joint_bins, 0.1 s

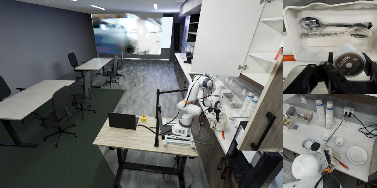R joints 65 12 -36 -146 -18 165 66, 443 217 102, 23 -9 -97, 34 94 -1, 51. Camera -340 -1300 1191, -13 88 -46, 99 15 0

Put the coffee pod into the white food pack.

128 128 128 128 128 128 128 32
